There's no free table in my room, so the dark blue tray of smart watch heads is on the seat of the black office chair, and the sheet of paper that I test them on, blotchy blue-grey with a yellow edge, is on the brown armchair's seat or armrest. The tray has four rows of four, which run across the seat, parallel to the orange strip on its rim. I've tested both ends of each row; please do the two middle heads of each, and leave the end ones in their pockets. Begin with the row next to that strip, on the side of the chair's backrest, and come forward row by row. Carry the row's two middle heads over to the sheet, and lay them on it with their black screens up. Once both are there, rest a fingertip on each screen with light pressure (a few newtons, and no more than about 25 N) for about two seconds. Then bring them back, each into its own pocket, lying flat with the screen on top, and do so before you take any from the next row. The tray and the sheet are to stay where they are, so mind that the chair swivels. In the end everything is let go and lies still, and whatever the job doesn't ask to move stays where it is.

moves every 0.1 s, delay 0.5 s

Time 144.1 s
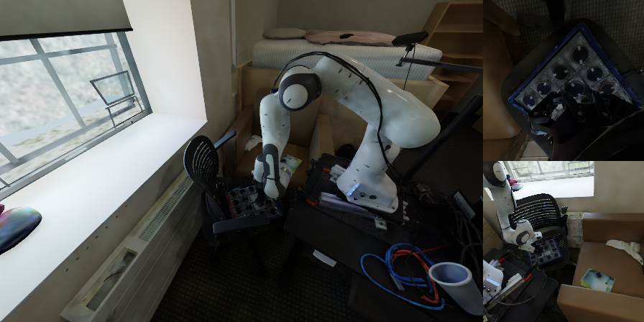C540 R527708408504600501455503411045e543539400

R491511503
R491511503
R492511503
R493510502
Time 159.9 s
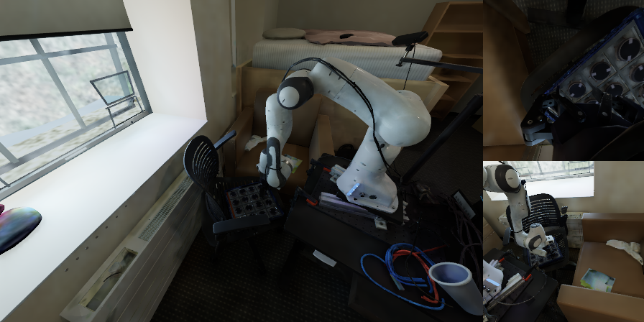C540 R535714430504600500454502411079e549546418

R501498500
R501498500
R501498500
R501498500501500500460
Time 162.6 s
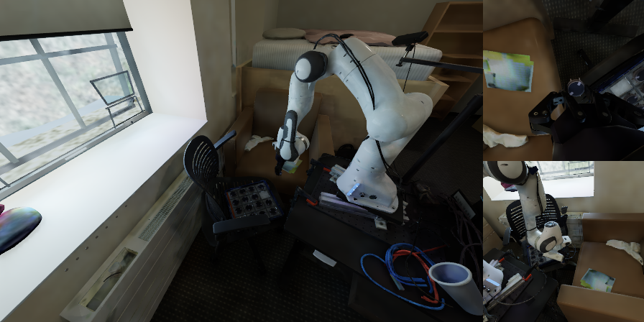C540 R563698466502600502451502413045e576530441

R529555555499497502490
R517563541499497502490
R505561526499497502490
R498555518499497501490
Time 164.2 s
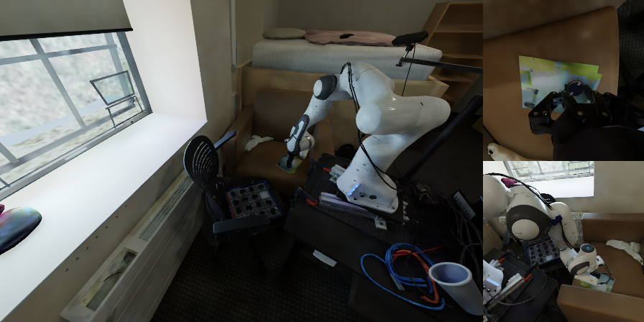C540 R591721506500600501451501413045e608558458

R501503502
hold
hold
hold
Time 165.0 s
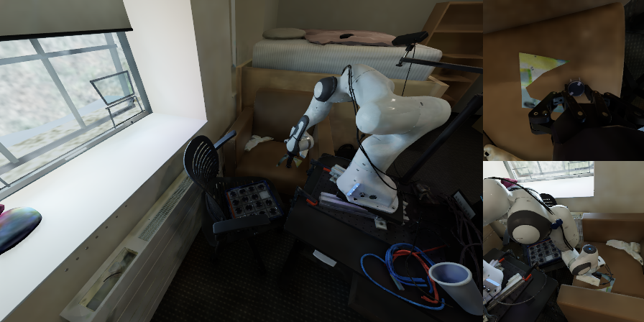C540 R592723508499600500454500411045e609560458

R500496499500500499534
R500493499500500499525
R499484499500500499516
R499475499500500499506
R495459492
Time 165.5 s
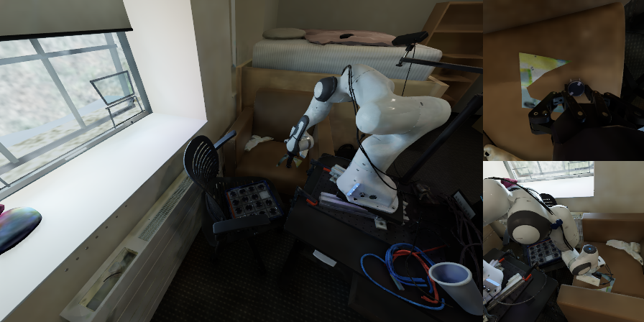C540 R592723508499600500454500411050e609560458

R491444483
R479438461
R469436443
R459447423499502497500
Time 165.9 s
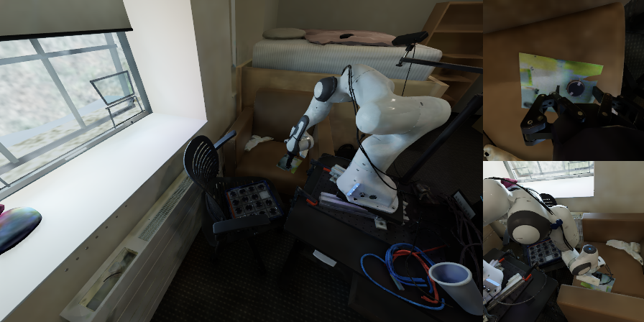C540 R591723508499600501454500411079e609559458

R455458411499503496500
R455469407500503495500
R457476408501504495500
R460480410501504495500
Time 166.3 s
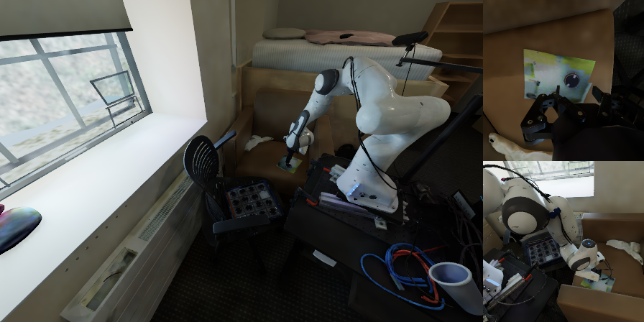C540 R587713506499600500455500410079e606550457

R462482414502504495500
R464482416502504495500
R465482418502504496500
R466482419503504496500
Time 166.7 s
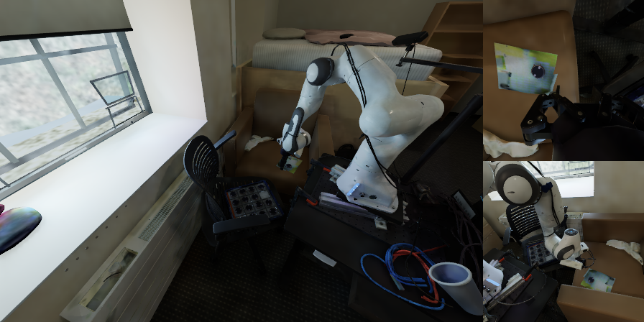C540 R571706482501600498457498410079e590539451

R467483419503504497500
R469487422503504498500
R471492426503505498500
R479501441503505499500
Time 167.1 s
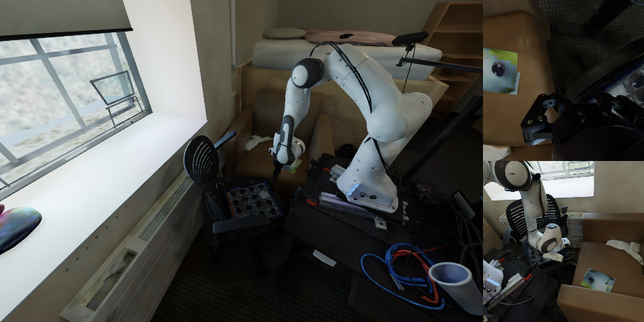C540 R556705454505600496457498410079e569536438

R485511456503505500500
R495518476503504500500
R501524493503504501500
R503522504503505501500
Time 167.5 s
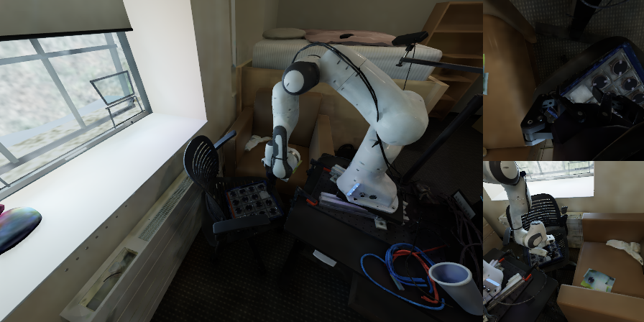C540 R544705428509600496457500410079e554536421

R502519508503505502500
R501511509503505502500
R499505509502504502500
R499500509502504502500
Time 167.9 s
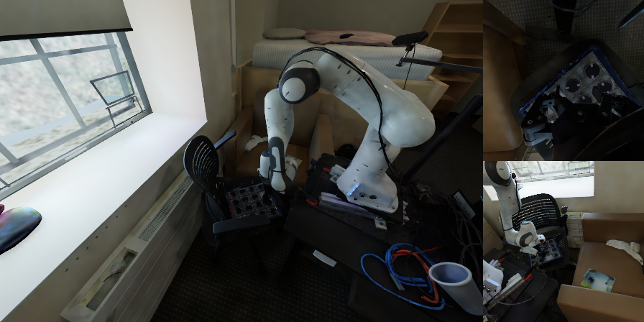C540 R539708412511599496457501410079e546538409

R499498508502504502500
R500497507502504501500
R500497506502504501500
R501497505502503501500
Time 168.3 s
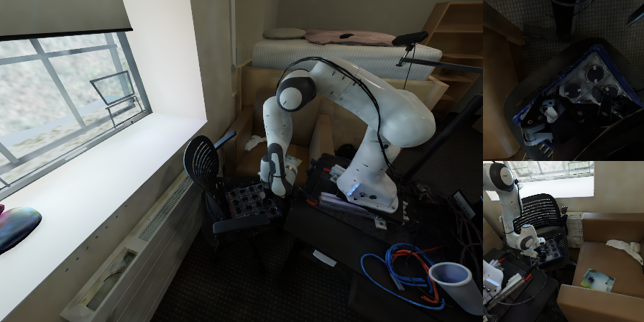C540 R540714411511599496457501410079e545544408

R501498504
R502498503
R503498501
R503498500
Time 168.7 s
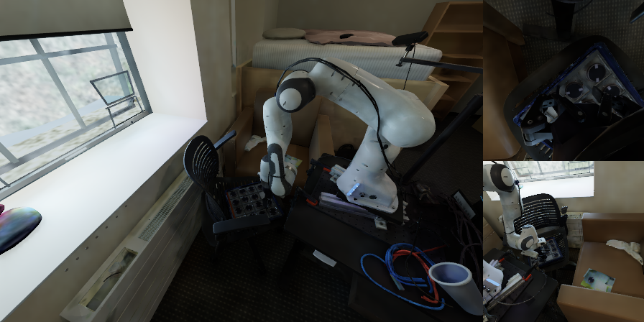C540 R540714412510599496456501410079e545544409

R503498499
R502499499
hold
hold
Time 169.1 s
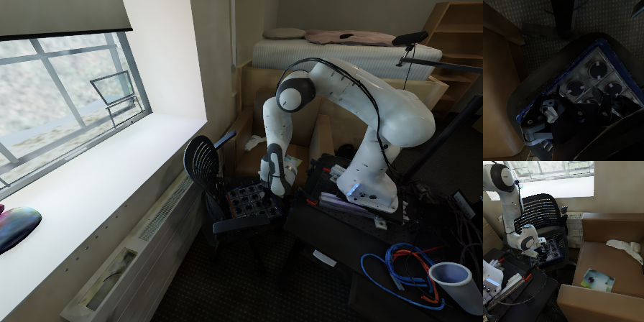C540 R539714413509600497454502411079e545544409

hold
hold
hold
hold
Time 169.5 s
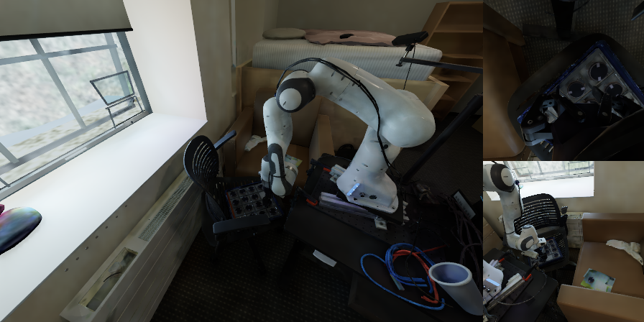C540 R540714413509600497453502412079e545544409

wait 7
R500499500500500500460
R500499500500500500460
R500499500500500500460
R501499500500500500461
R501499500500500500471
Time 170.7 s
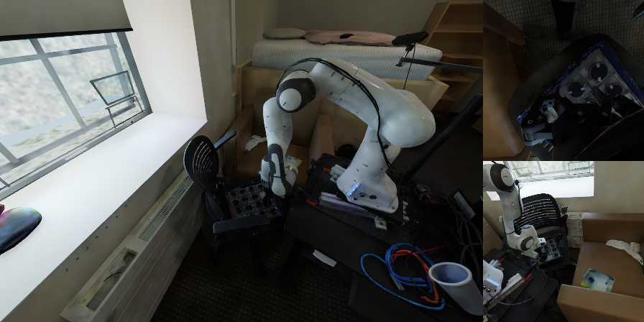C540 R540714413509600498454502411079e545544409

R501500500500500500481
R501497500500500500482
R500494500500500500482
R500486501500500500482
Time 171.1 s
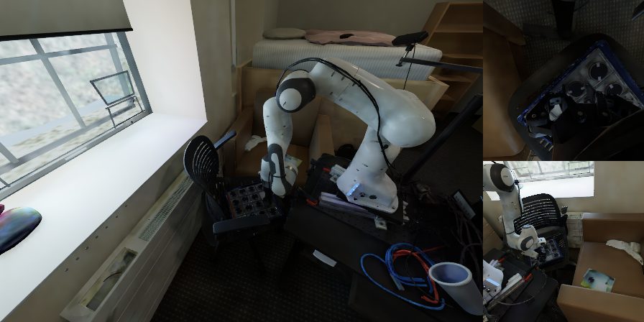C540 R540714413509600498454502411051e545544409

R499478502
R503469514
R508461525
R518462547
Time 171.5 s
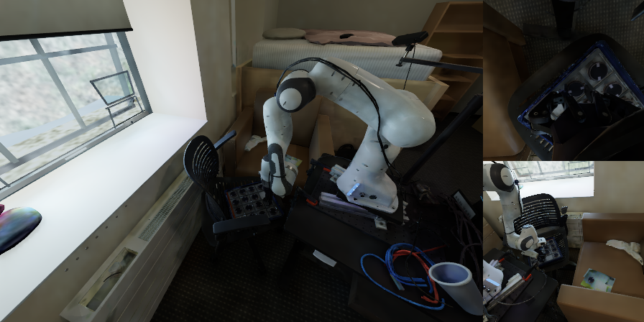C540 R540713413509600498454502411045e545544409

R528465563
R536475577497498500490
R541483584497497501490
R542491586497497502490
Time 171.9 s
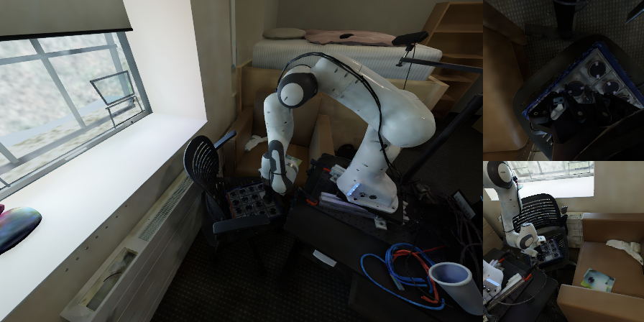C540 R540708415509600499453503412045e546539409

R541497585497497502490
R537501585497496503490
R534503587498496503490
R533504589498496503490
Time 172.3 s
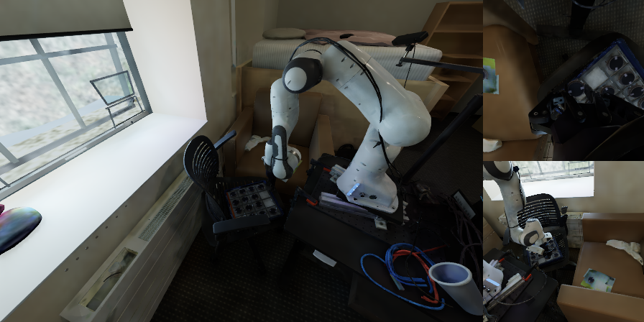C540 R546699434508600501451505413045e554531419

R532506590498496503490
R531508589498495504490
R530511590499495504490
R530520590499496504490
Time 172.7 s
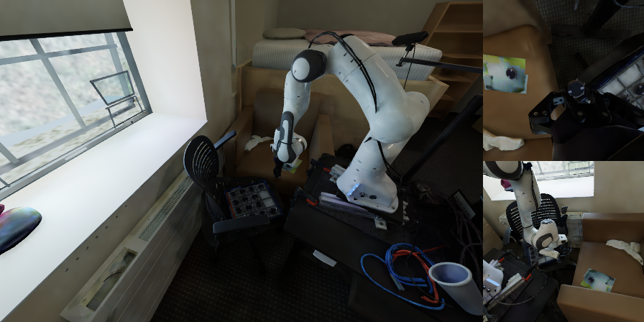C540 R560697460506600501450504413045e570528436

R530528590499496504490
R526543581499496504490
R522554573499496503490
R514563554499496503490
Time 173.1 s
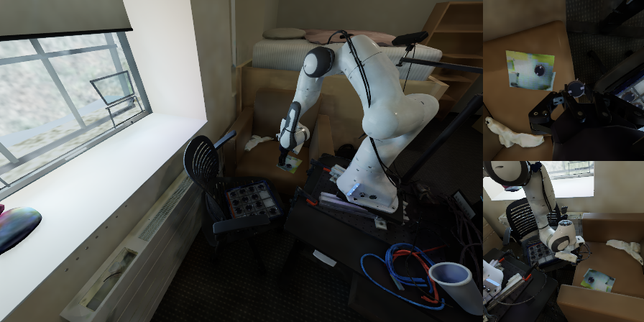C540 R572695486505600501450503413045e586529447

R507568540499496502490
R501563525500496502490
R498555517500497502490
R498544512500497502490
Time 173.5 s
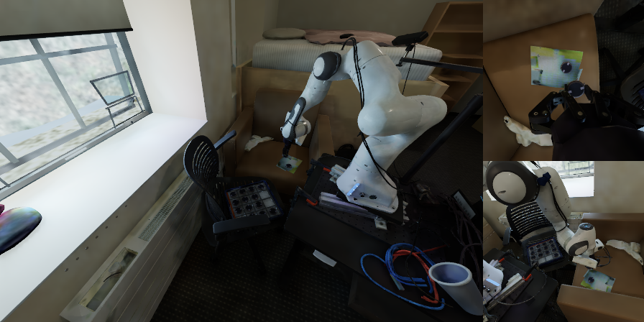C540 R582697510502600501451502413045e600537454

R499535510500497501490
R500527509499497501490
R501522508499497501490
R501517507499497501490
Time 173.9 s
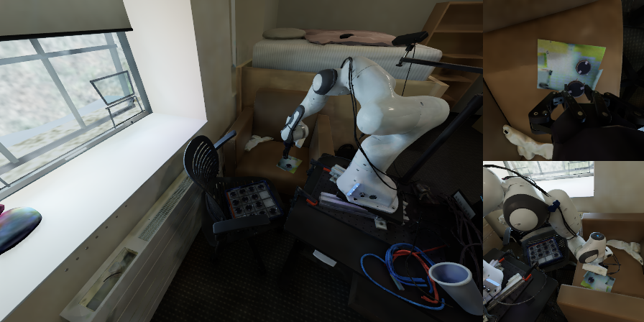C540 R585711520501600501451501413045e605553457

R501514505499497501490
R502512504499497501490
R502511503499497501490
R502509504
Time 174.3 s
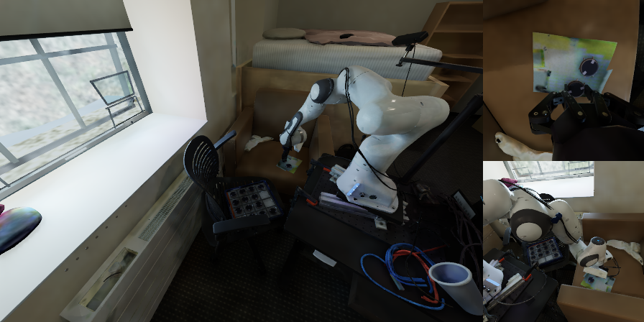C540 R585719521501600501451501413045e605562457

R502506505
R501502504
R500500503
hold
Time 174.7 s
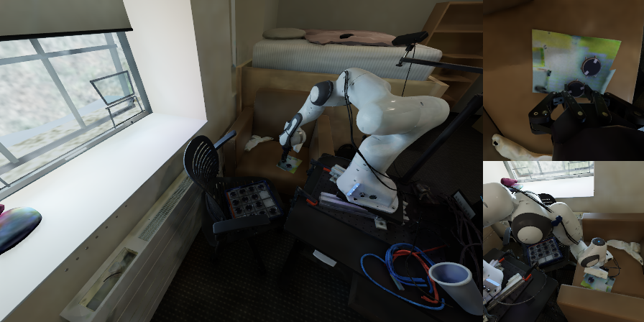C540 R584721521501600500452501412045e605565457

hold
R499500498
R499500498
R499500498
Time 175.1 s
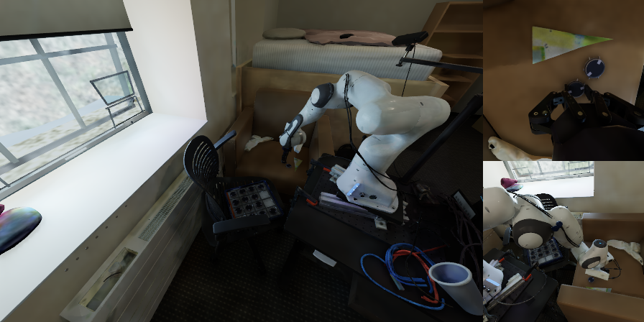C540 R585723522500600500454500411045e607567457

R499500498
R499500498
R499500498
R499500498
R499499498500500500516
R500499498500500500516
R501493500500500500516
R504487503500501500508
R504481504
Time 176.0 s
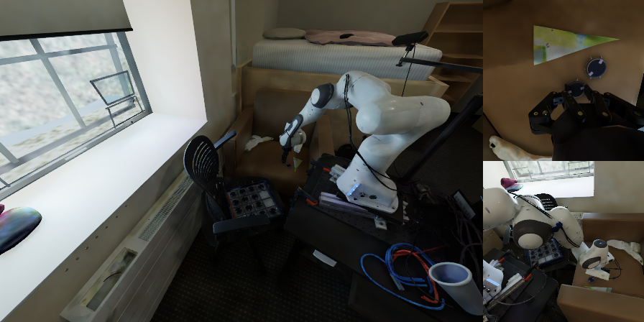C540 R585723523500600500454500411045e607568456

R504475504
R505475502500501500474
R505477500500501500474
R506483498499501500460
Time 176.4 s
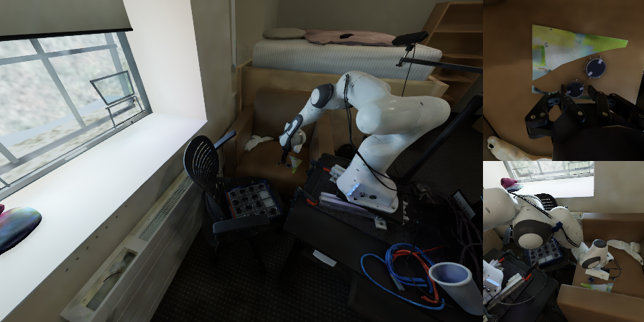C540 R585724522500600500454500411061e607568456

R506488497499501500460
R506494497499501500462
R506499498499501500472
R506503499500501500482
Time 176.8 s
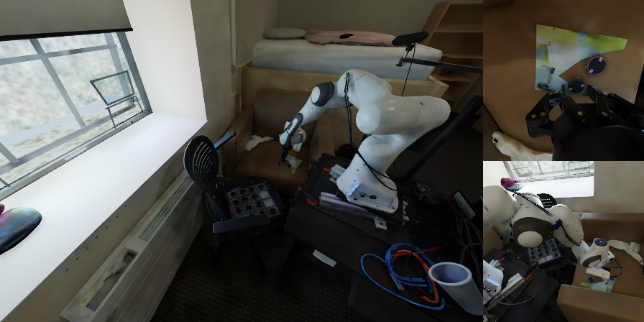C540 R584721524500600501454501411052e607566457

R506507500500501500492
R506511501
R505513503
R505510506
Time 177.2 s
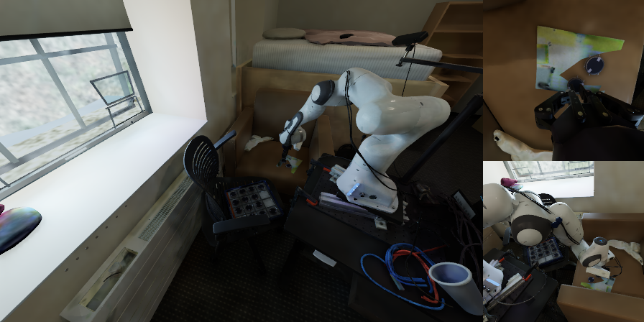C540 R584719524500600501455500411013e607564457

R505508506
R505508506
R505507506
R505507505
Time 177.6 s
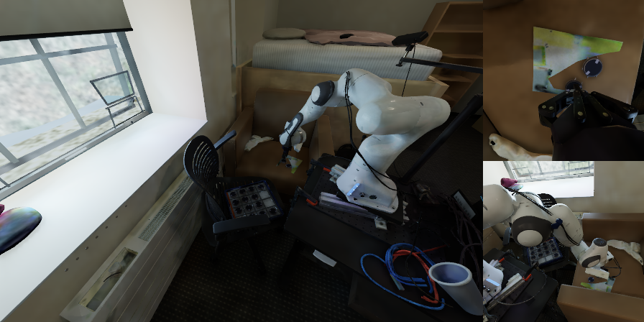C540 R584721522500600500455500411000e607565457

R505507505
R505507505
R505507504
R505507503
R505507503
R505507503
R505507503
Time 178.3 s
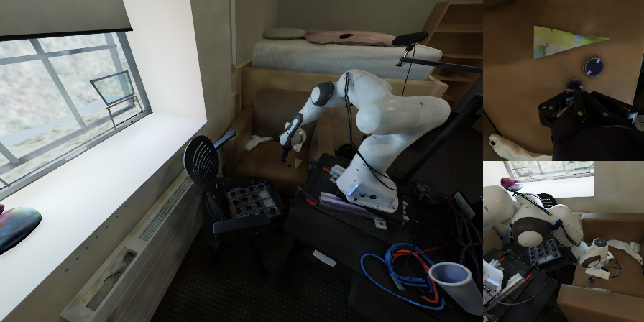C540 R584722523500600500454500411000e607566457

R505507503
R505507502
R505507502
R505507502
R505507502
R505507502
R505507502
R505507502
R505507502
R505507502
R505507502
R505507502
R505507502
R505507502
R505494502
R505482502
R507475497
R509469492
R515470477
R521473465
R525480457
R526486455
R520491465
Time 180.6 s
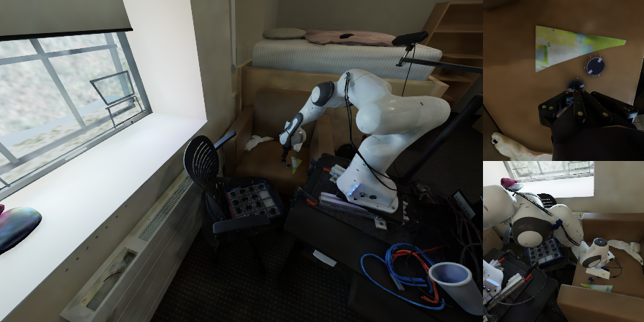C540 R585721523500600500454500411000e607565457

R515494476
R509496488
R506498496
R505500500
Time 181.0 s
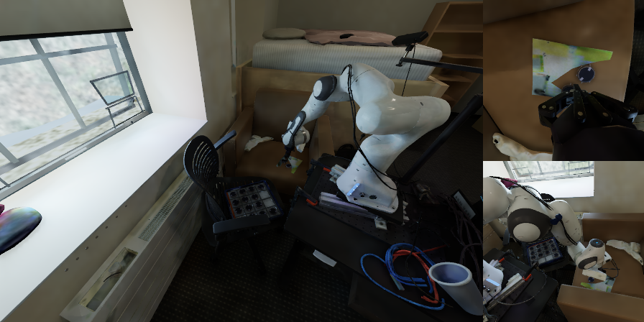C540 R588718516499600500454500411000e608559458

R505503501
R505507502
R505510504
R505509505
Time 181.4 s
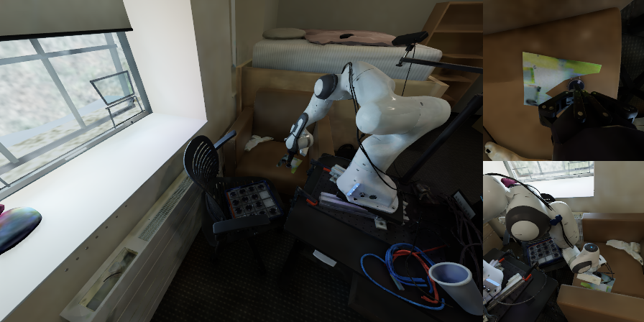C540 R592720508500600499455499411000e609557458

R505508505
R505508505
R505508505
R505507505
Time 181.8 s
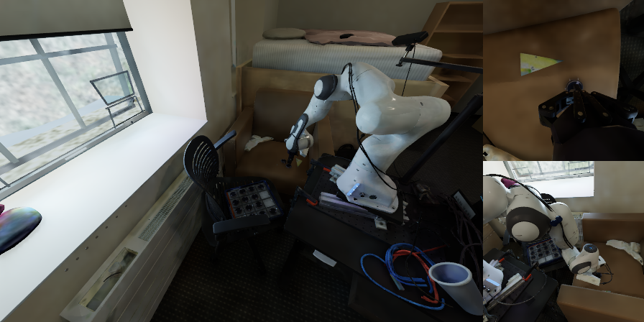C540 R592721507500600499455499411000e609558458

R505507505
R505507505
R505507505
R505507505
R505507505
R505507505
R505507505
R505507505
R505507505
R505507505
R505507505
R505507505
R505507505
R505507505
R505507505
R505507505
R505507505
R505497505
R505487505
R505483505502501500514
R505480504502501500509
R504481502502501500540
R503483499501501500540
R503488497501501500540
R503491497501501500540
R503495498501501500540
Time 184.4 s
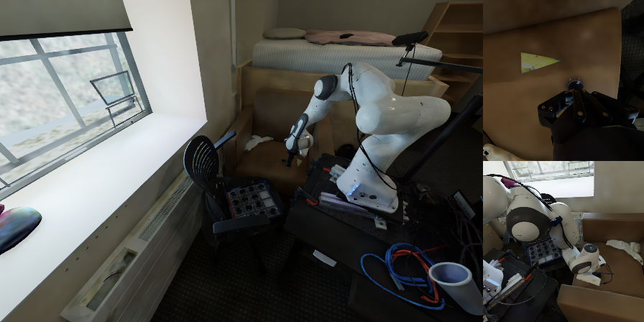C540 R592721508500600499455499411007e609558458

R503499499501501500539
R503503500502501500530
R503506501502501500521
R502507503502501500511
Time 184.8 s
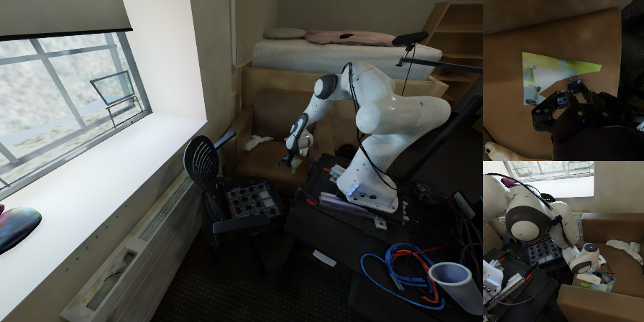C540 R592720508499600499455499411035e609557458

R502507506
R502503508
R502500508
R502498508
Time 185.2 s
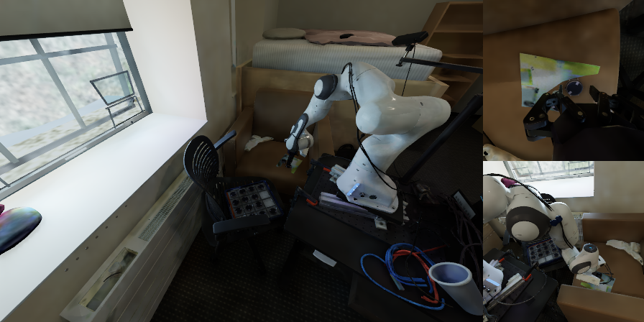C540 R592721507500600498455498411072e609558458

R502497508
R502496507
R502496507
R502497505
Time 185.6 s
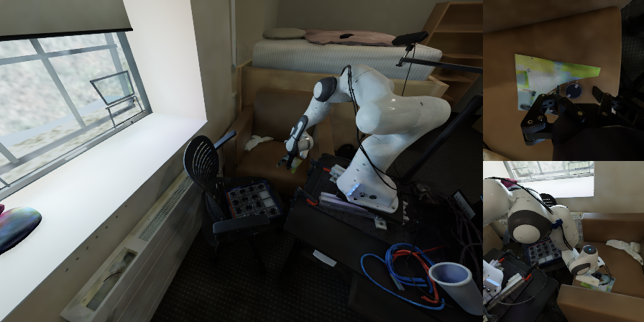C540 R592724506499600498455498411079e609560458

R503497504
R503498502
R502498500
hold
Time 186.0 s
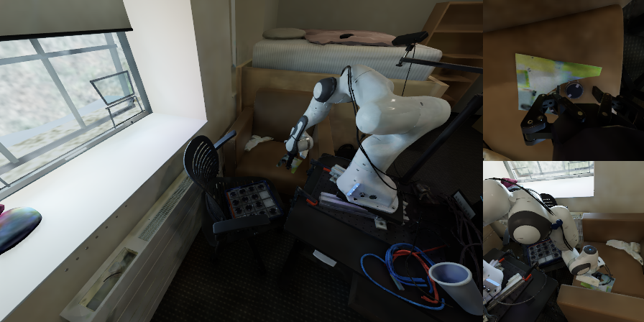C540 R592724507499600499455499411079e609561458

hold
hold
hold
hold
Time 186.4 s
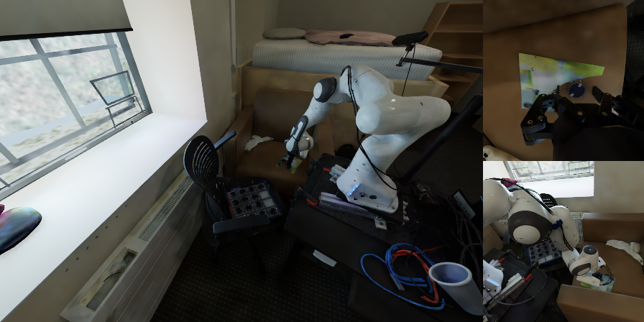C540 R592724508499600500454500411079e609561458

hold
hold
hold
hold
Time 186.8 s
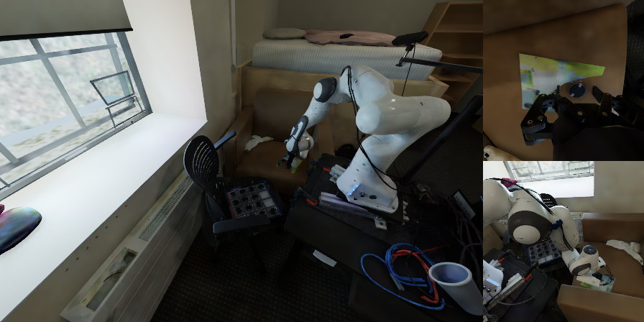C540 R592724508499600501454500411079e609561458

R500498499500500499460
R499498499500500499460
R499499499500500500460
R499499499500500500461
R500499499500500500471
R501500500500500500480
R501497500500500500482
R500493500500500500482
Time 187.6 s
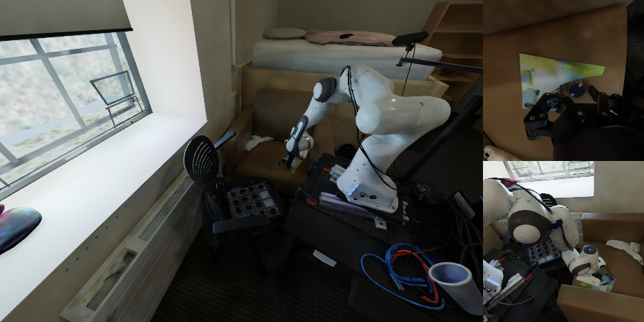C540 R592724508500600501454501411061e609561458

R500484500500500500482
R499476500
R495461494
R491449487
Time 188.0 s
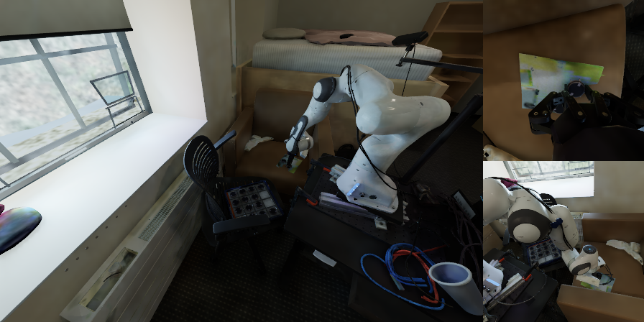C540 R592723508500600501454500411045e608560458

R478442467
R467440450
R455450431
R448461420499500498490
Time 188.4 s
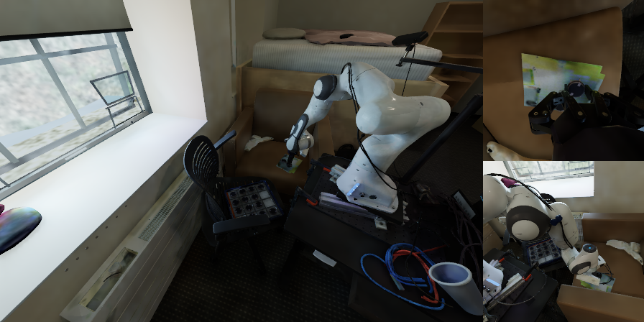C540 R592720508500600501454501411045e608556458

R445475415499501497490
R445485415499501497490
R445491418500501497490
R445494422
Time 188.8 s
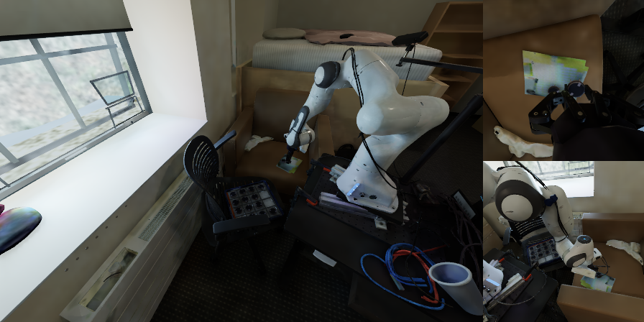C540 R585706501499600502454501411045e603543456

R446496425
R445498427501501498490
R448501433
R449504437
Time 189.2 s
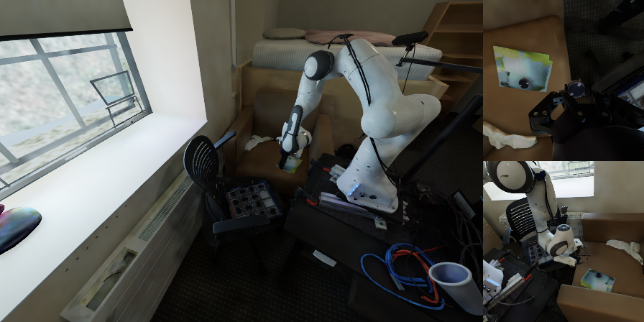C540 R567699475501600500455500411045e585532447

R456509447
R462514456
R473520471
R481526482
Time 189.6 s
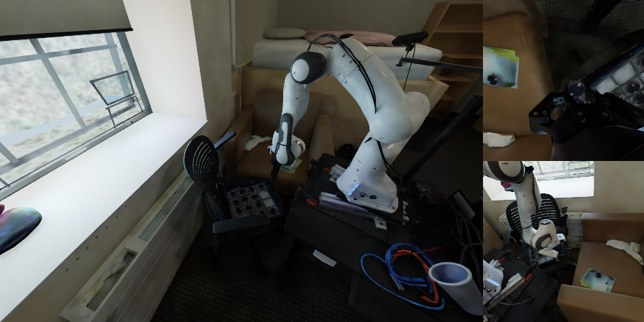C540 R551699450502600500455501411045e566530433

R487530493
R490533500
R491533503
R491531503
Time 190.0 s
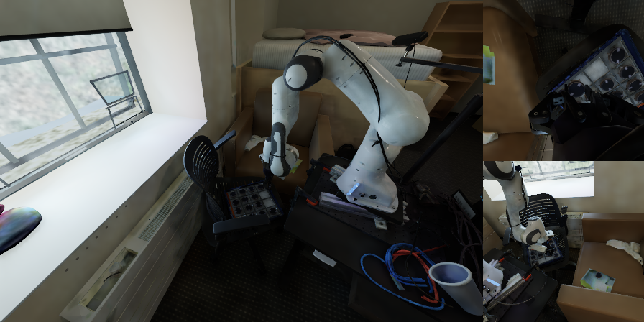C540 R539699432504600501455502411045e554531419

R490529503
R490526503
R490524503
R491522503
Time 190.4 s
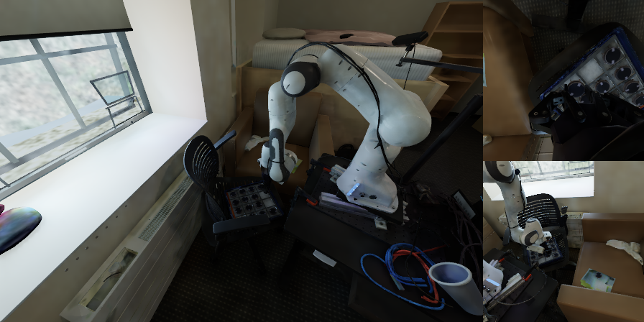C540 R537703428504600501455503411045e550535416

R491519502
R492516502
R492514502
R492512502
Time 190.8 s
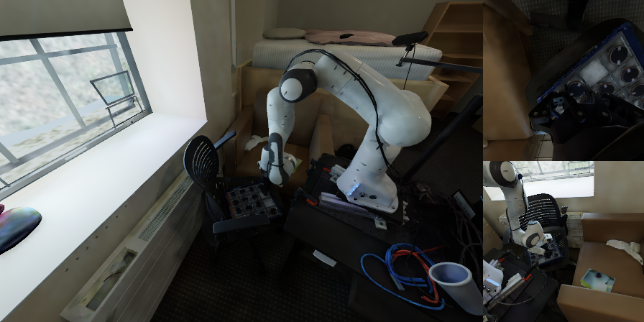C540 R537708428504600501455503411045e550539416

R492512502
R492512502
R493511501
R495509500
